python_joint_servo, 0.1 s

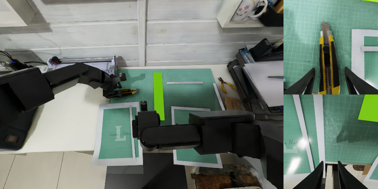R joints -31 8 93 -101 -34 -89 88, 335 14 63, -2 2 -100, 9 -100 -2, 26. L joints 48 -33 -78 63 35 -43 -22, 555 144 39, 8 -50 -86, -99 -14 -1, 56. Torso joints 20. Base. Camera 217 26 612, 49 0 -87, 0 -100 -1
right.servo_j([-0.547, 0.148, 1.622, -1.768, -0.587, -1.552, 1.539])
right.gripper.move(0.026)
left.servo_j([0.831, -0.581, -1.355, 1.102, 0.604, -0.750, -0.385])
left.gripper.move(0.056)
torso.move(0.020)
base.move(0.000, 0.000, 0.000)

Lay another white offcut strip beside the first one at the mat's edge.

right.servo_j([-0.528, 0.029, 1.617, -1.636, -0.587, -1.518, 1.500])
right.gripper.move(0.034)
left.servo_j([0.831, -0.581, -1.355, 1.102, 0.600, -0.750, -0.382])
base.move(0.000, 0.000, 0.001)
